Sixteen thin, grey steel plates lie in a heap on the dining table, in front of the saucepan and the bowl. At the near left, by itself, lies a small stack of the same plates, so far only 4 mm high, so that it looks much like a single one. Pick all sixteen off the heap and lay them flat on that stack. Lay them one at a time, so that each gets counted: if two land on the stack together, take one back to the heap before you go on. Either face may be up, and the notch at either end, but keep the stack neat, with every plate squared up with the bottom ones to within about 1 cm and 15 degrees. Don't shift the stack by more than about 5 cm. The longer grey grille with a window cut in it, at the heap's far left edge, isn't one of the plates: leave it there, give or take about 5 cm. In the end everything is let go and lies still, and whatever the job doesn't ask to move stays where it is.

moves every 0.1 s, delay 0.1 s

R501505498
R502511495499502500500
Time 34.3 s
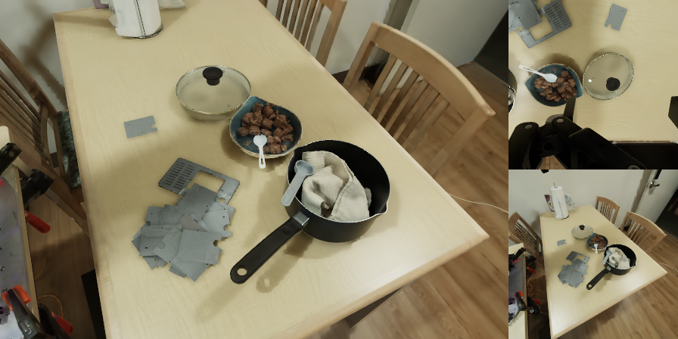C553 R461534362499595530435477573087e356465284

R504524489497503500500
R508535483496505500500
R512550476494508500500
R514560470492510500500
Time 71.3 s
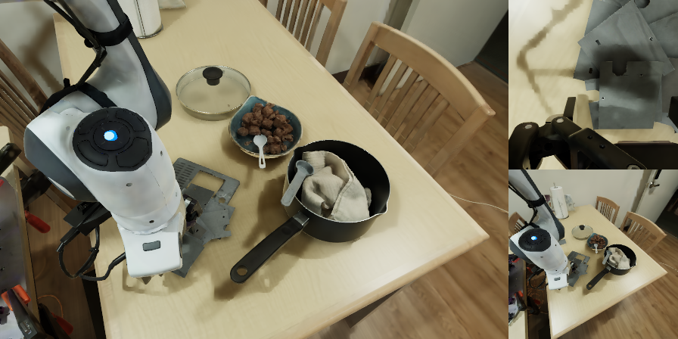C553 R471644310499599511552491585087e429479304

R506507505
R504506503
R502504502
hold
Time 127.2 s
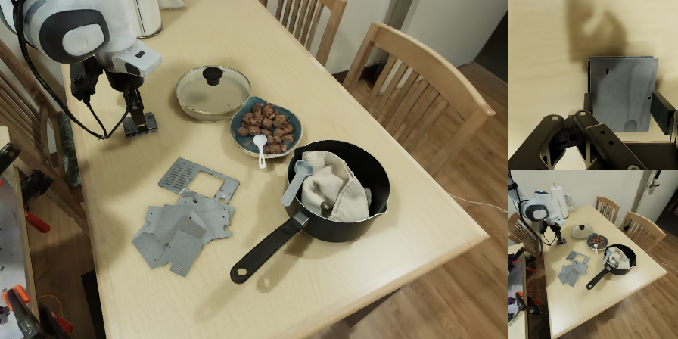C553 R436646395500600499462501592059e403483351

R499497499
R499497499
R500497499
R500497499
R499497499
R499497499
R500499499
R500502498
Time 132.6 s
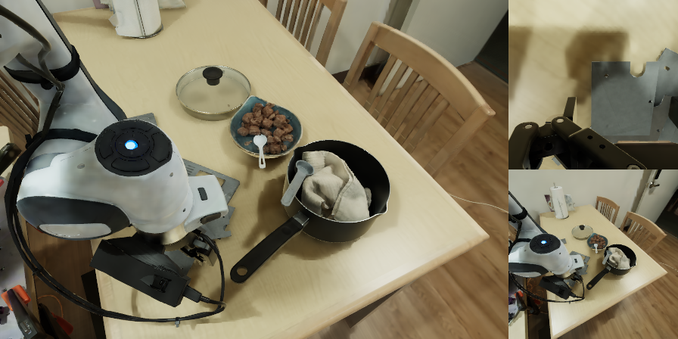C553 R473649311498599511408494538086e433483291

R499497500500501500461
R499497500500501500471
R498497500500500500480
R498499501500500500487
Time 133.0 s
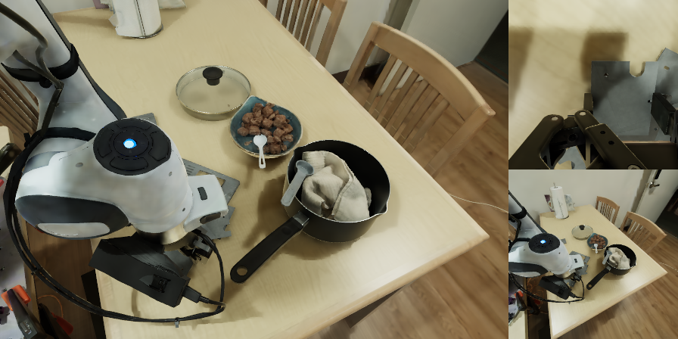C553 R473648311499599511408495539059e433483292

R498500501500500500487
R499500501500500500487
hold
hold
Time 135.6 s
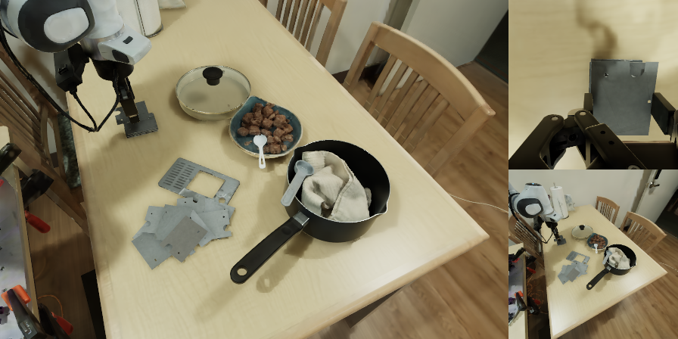C553 R433637394500600503459498591059e401476343

R509523503497503500490
R509517503498503500490
R508512504
R507510504
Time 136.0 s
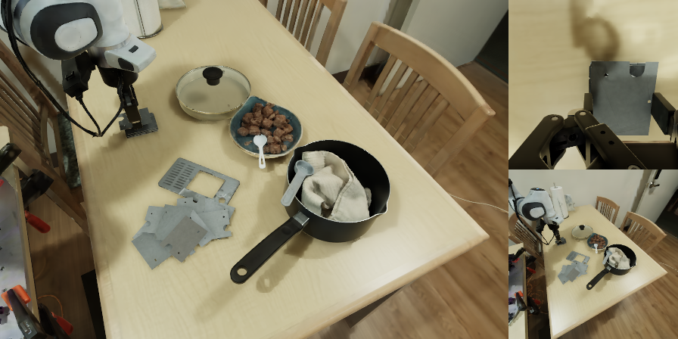C553 R434642394499600501460499592059e403480347

R507509503
R507509502
R506509502
R504507501
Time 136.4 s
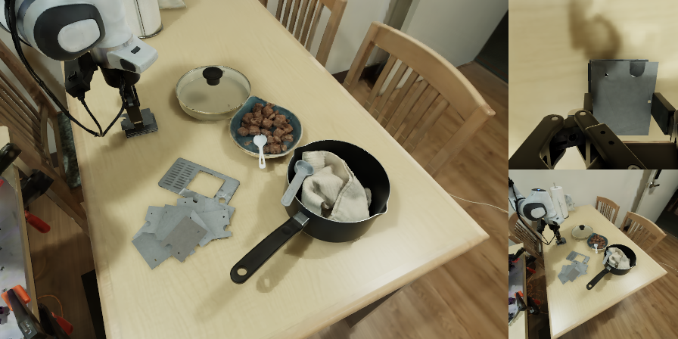C553 R435643395499600501462499592059e404481348

R502504501
hold
hold
R499498500
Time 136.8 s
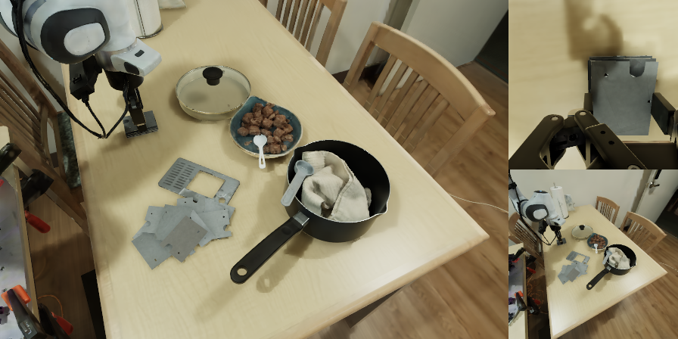C553 R436645395500600500462500593059e404482350

R499498499
R499498499
R500498498
R500498498
R500498498
R499498499
R499498499
R499500498
R499502497
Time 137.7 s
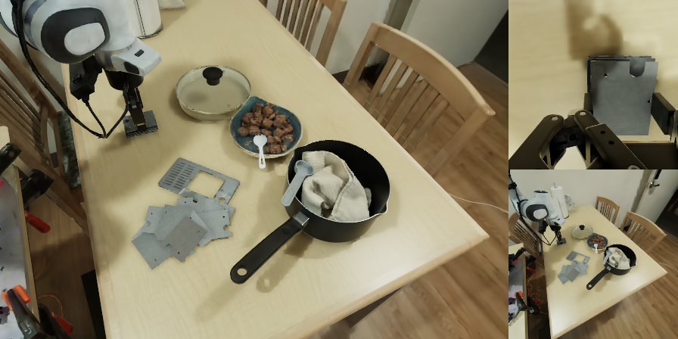C553 R436645396500600500462500593059e404482350

R499502497
R499503497
R499503497500500500529
R499503498500500500529
R499500498500500500529
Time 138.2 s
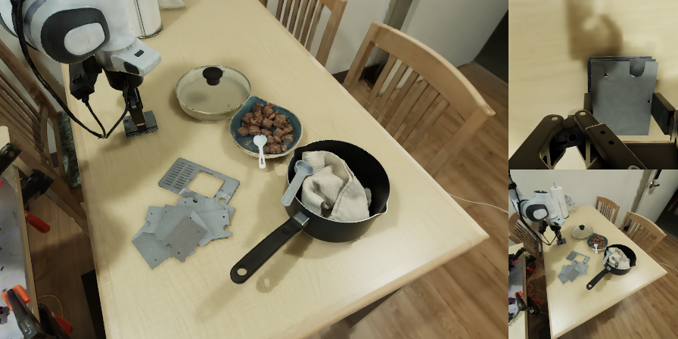C553 R436645395500600500462500593063e404482350

R500497498500500500520
R503487491500499500512
R506477484501497500500
R515472465502493500500
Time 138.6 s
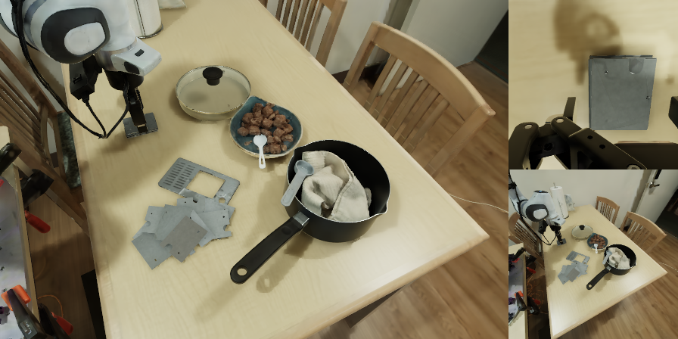C553 R436644395500600500462500592087e405482348

R522470447502489500500
R529476430503485500500
R532482422504483499500
R532488420505482499500
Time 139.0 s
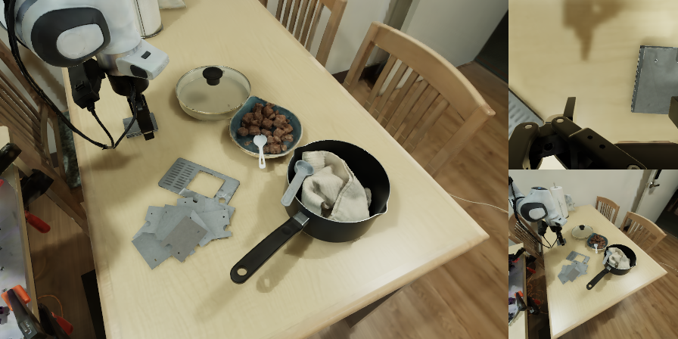C553 R444638381500600501455499589087e407476339

R531492421505481498500
R531494424505480498500
R532495426505480498500
R533496427505480498500
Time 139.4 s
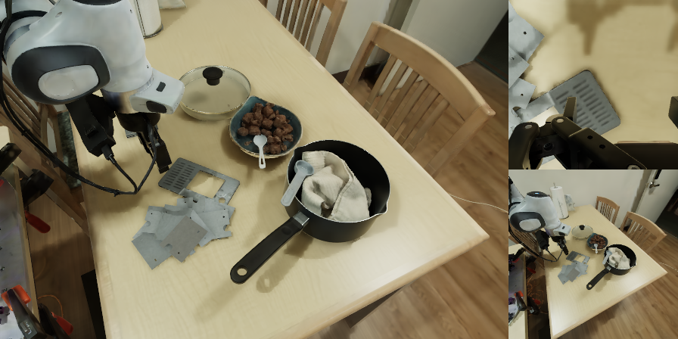C553 R455637356500600505441496580087e415473323

R535496428505481497500
R535500431505481497500
R533505435505482497500
R528515448505483498500
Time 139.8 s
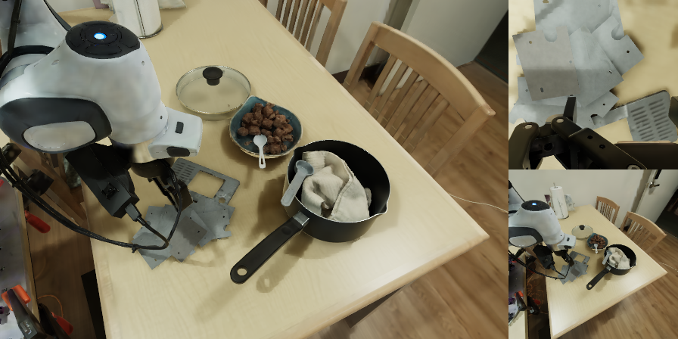C553 R465636332501600508428495569087e421473306

R526524460505485499500
R521529480504489499500
R518532494504493500500
R513529503503495499500
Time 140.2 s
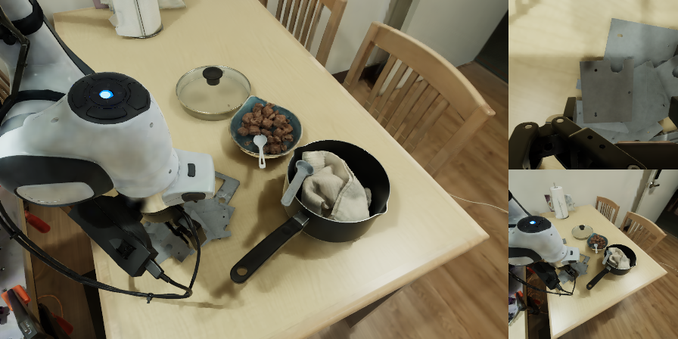C553 R471640317500599510421494561087e425476295

R511524505502496499500
R509518505502497499500
R509513504501497498500
R509509502501497498500
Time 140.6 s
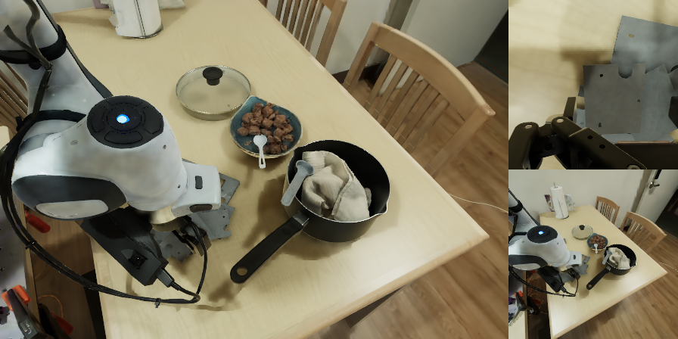C553 R472646318499599512420492559087e431481294

R508506501501497498500
R508505501501497498500
R507505500501497498500
R507505500501498498500
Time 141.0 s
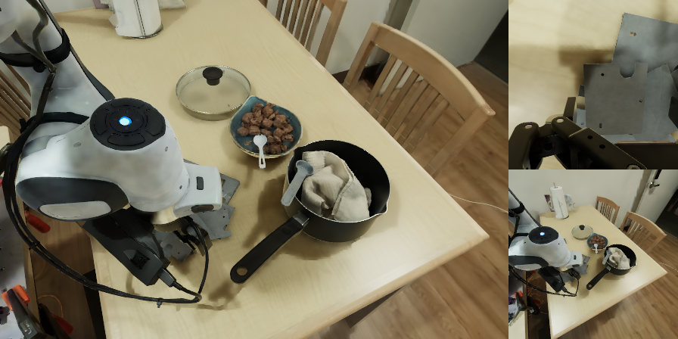C553 R472646318500599512420492559087e432482294

R506505500
R504504500
R502503500
hold
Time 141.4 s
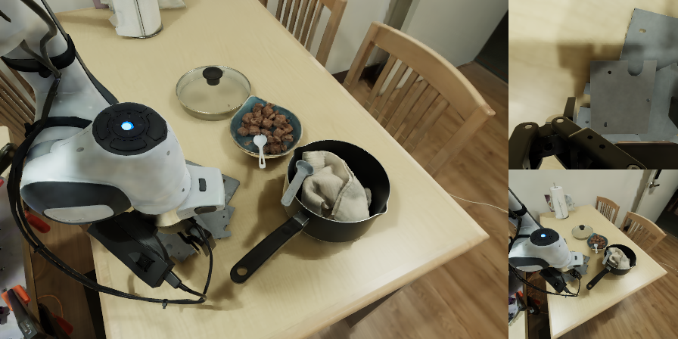C553 R474648318501599513418493558087e433483294

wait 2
R500498500
R500498500
R500498500
R500498500
R499498500
R499498500
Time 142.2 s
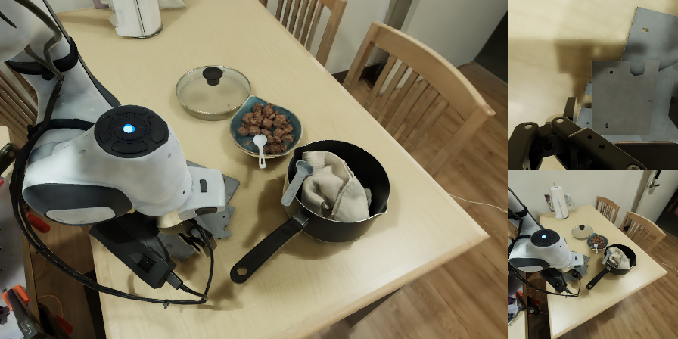C553 R474648318501599513418493558087e434484293

R499498500
R499498500500500500460
R499497500500499500460
R499497500500499500461
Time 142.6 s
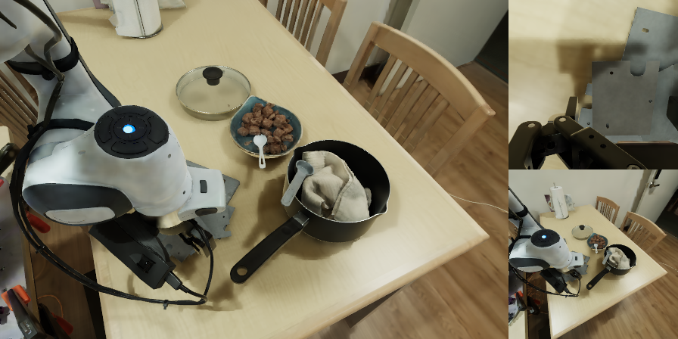C553 R474648318501599513419493558080e434484293

R499497500500499500470
R499498500500500500479
R498500500500500501487
R497501500500500501487
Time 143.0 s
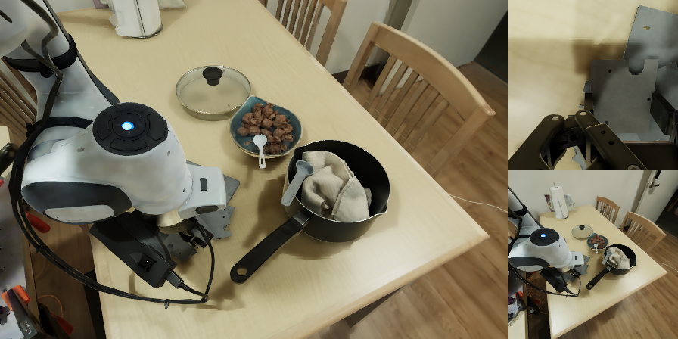C553 R474647318502599513418494557058e434483294

R497501500500500501487
R497501500
R497501500
R498500500
hold
R499494500
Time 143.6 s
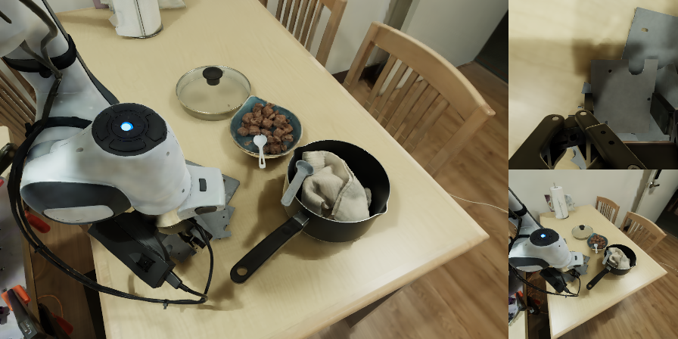C553 R474647318501599513418494557058e433483293

R499488499
R496474504499502500490
R493461509498504500490
R483457527497508500490
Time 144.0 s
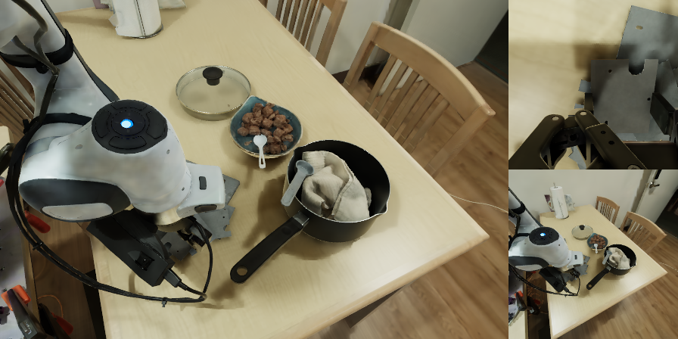C553 R473645319500599514419492558058e431481294

R475457543496512501490
R466467559495515501490
R462476569495516501490
R461484575495517500490
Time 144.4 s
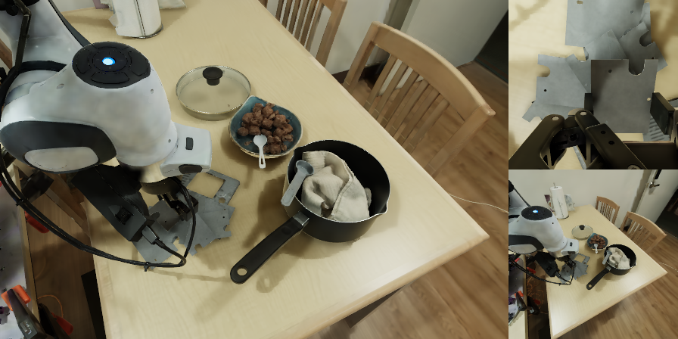C553 R467636332500599512425492565058e422474302

R463489574495517500490
R466492572495518500490
R468494572495519500490
R470495573495519500490
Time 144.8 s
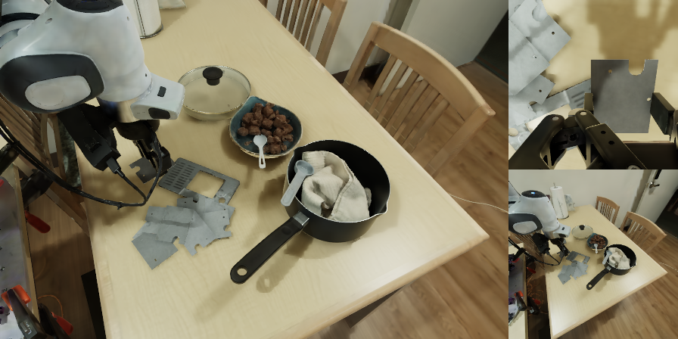C553 R453634356499600507435494576058e414471319

R472496575496519500490
R475500574496518500490
R476505572496518500490
R482515562496517500490
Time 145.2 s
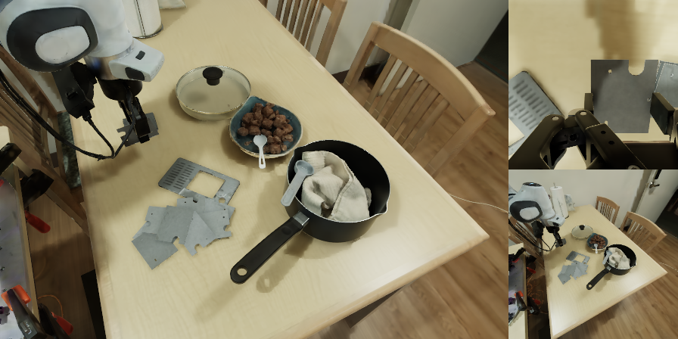C553 R441632378499600503448497585058e406472331

R486524554496515500490
R494530538497512500490
R501533526497508499490
R507530515498506499490
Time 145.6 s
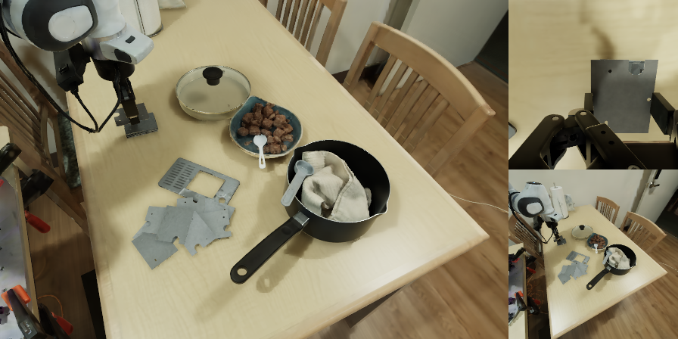C553 R434636392499600501457498590058e403475340

R510524511499505499490
R510517509500504498490
R510512509501503498490
R509508508501503497490
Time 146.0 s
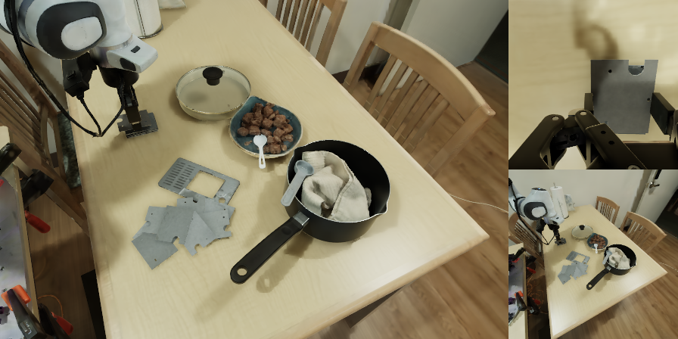C553 R434642393497600499459500591058e405479345

R508506508501503497490
R508505508501503497490
R508505508501503497490
R507505508501503497490
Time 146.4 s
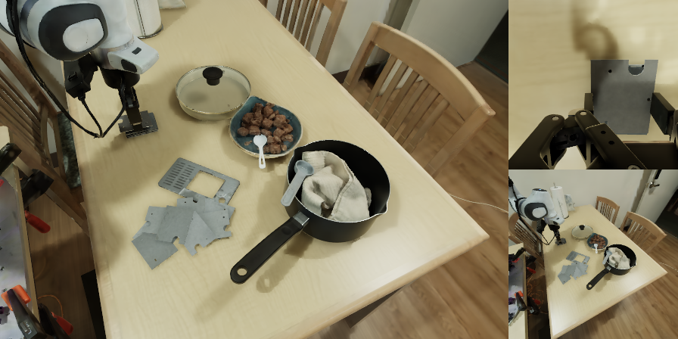C553 R434642393498600499460500592058e405480346

R506505507
R504504505
R502503502
hold
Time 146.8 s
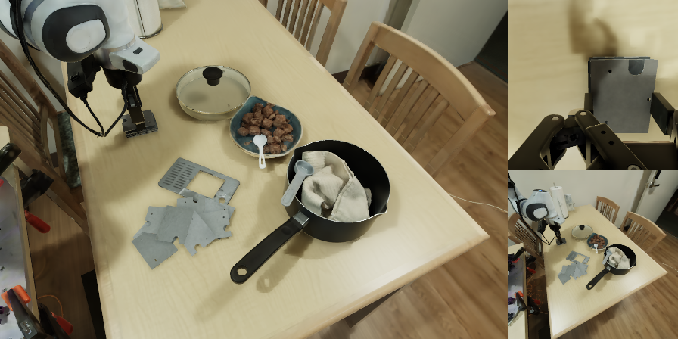C553 R435644395500600500462500593058e405481348

hold
hold
hold
hold
hold
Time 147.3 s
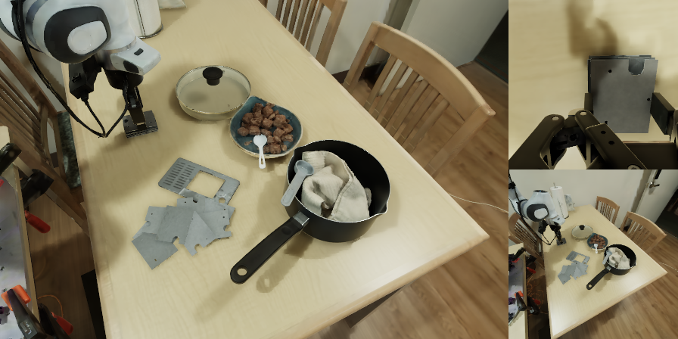C553 R436644395500600500462500593058e405482349

hold
hold
hold
hold
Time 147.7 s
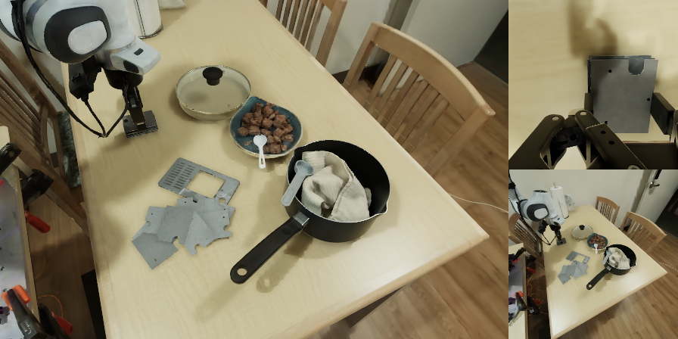C553 R436644395500600500462500592058e405482349

R500501499
R500503499
R500503499
R500504499
R500504499500500500529
R500504498500500500529
R500501498500500501529
R500498498500500501521
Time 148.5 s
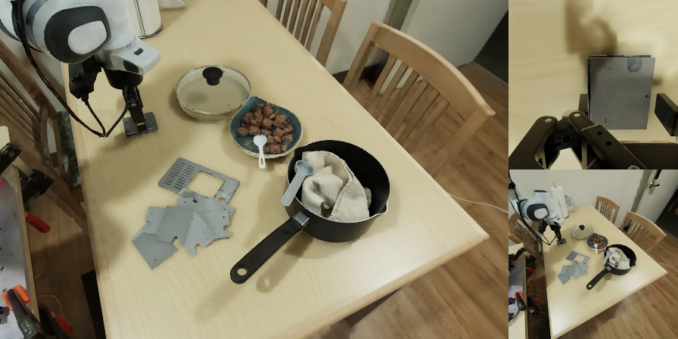C553 R436644395500600500462500592071e405482348

R503487491500501501512
R506477483501502501500
R514472462501507501500
R520470442502511501500
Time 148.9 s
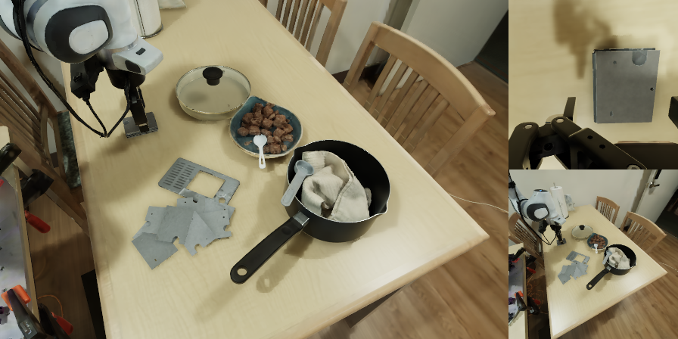C553 R438642394501600500464500593087e406480346

R525476425502514502500
R528481416503515502500
R529487414504515502500
R528491415504516501500
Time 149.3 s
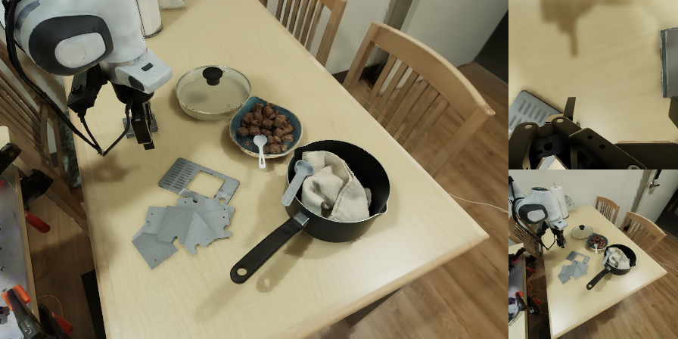C553 R449637373500600501480499598087e409475334

R528494417504516501500
R528495420504516501500
R528500424505515501500
R528504428505514500500
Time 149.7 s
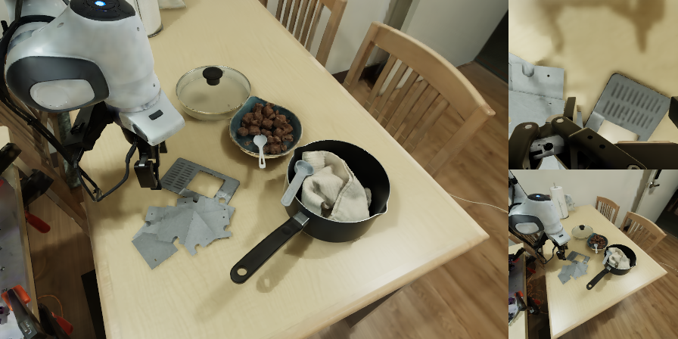C553 R459637347499600505499495600087e416473321

R524513440504512500500
R519523452503511500500
R511530474502506501500
R507535490502503501500
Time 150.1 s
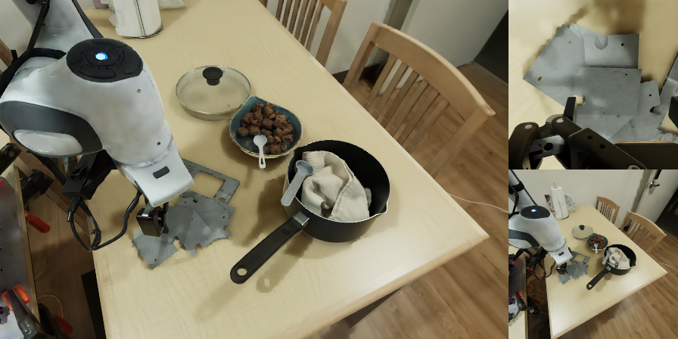C553 R467639326501600507514493599087e422474309

R505531502
R504526507
R503519507
R503513505
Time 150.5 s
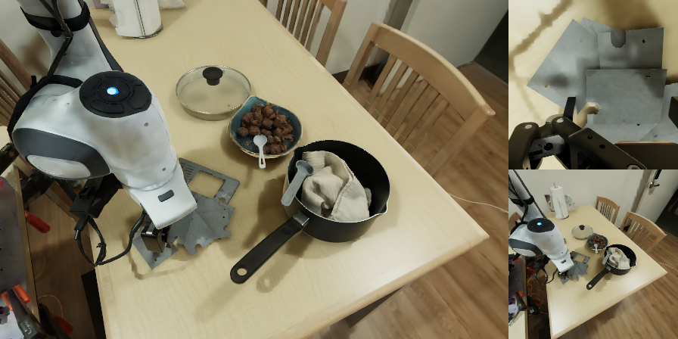C553 R468646324501600508517492598087e430480308

R503508504
R502505503
R502504503
R501503502
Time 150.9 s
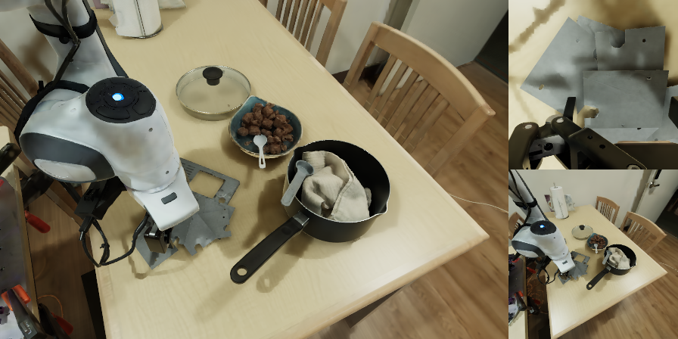C553 R469648325501600508517492598087e432482308

R501504502
R501504502
R501503501
R500502500
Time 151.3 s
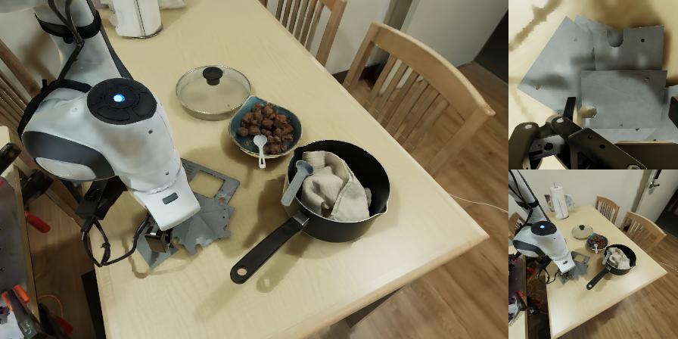C553 R469648325500600509516491598087e433482308

hold
hold
hold
hold
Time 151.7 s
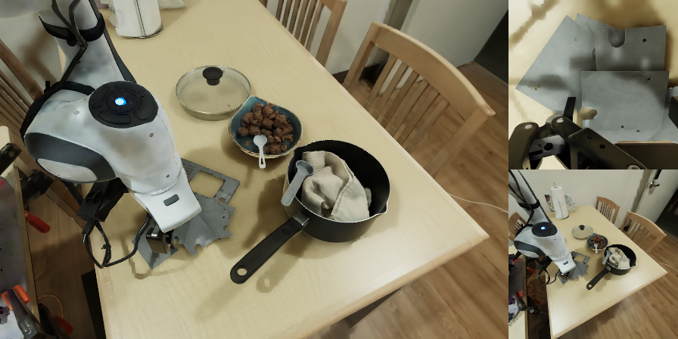C553 R469649325500600509516491598087e433483307

hold
R500499500500500500475
R500498500500500500475
R500498500500500500478
R499499500500500500487
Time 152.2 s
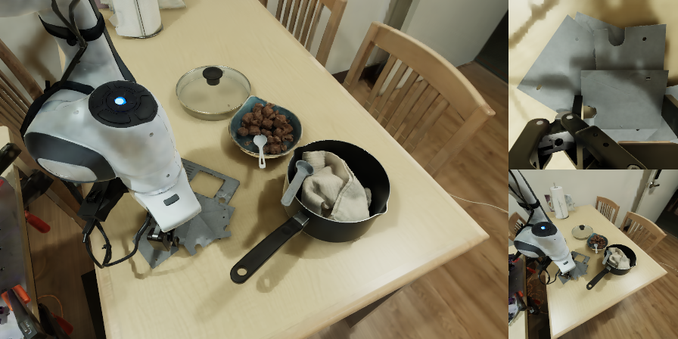C553 R469649325501600509516491598076e433482307

R499499500500500500487
R499499500500500500487
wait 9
R499493499
R498486499
R495473505500490500490
R491460512500481500490
R483457527499469500490
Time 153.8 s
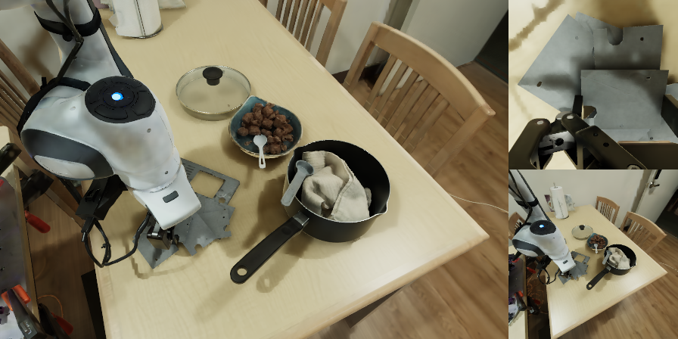C553 R469646326501600509512491599075e431480308

R477458538498460499490
R471467548497455498490
R467476553497453498490
R467485554497452499490
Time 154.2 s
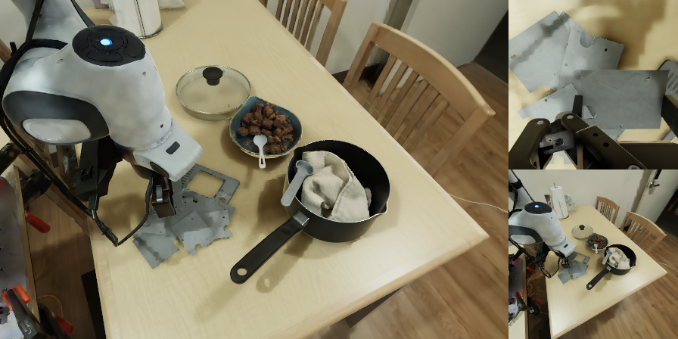C553 R464637338500600509474491596075e420473312

R469490553497452499490
R472494552497452499490
R473496551497452499490
R476496552497452498490
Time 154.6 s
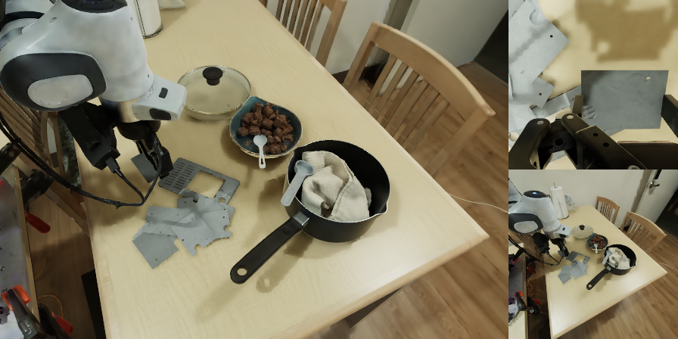C553 R453634355498600507431494572075e414471318

R478497554497452498490
R480498555497452498490
R480500556496452498490
R481505557496452498490
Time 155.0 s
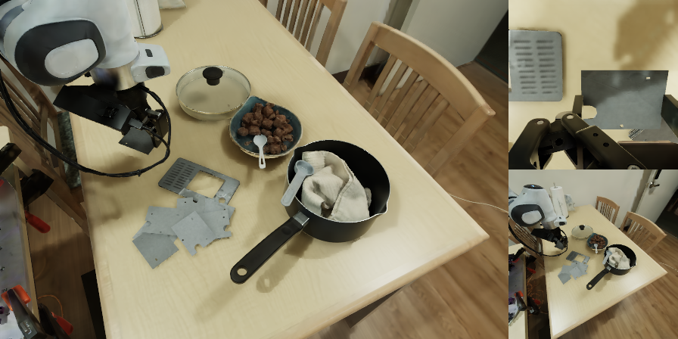C553 R444633371498600505405497531075e411472324

R480510558496452498490
R482519554496455498490
R485525550496457499490
R492530537497468499490
